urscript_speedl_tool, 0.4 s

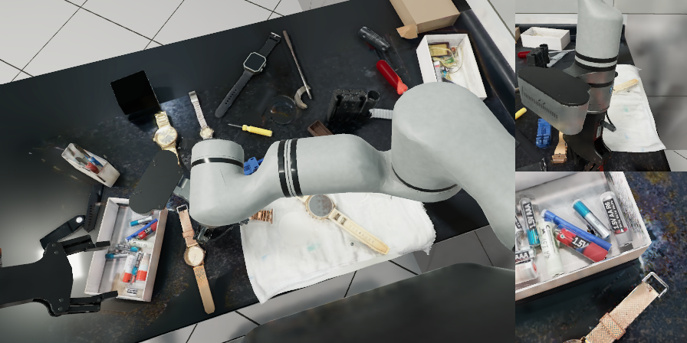R -91 696 164, -15 99 7, 39 0 92, 15. L -212 522 58, 78 58 24, 29 0 -96, 62. Camera 703, 0 93 36, 100 0 0

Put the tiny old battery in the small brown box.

speedl(in_tool([0.005, 0.003, 0.000, 0.00, 0.00, 0.00]), a=5) # right
rq_move(194) # right
speedl(in_tool([0.000, 0.000, 0.000, 0.00, 0.00, 0.00]), a=5) # left
rq_move(2) # left
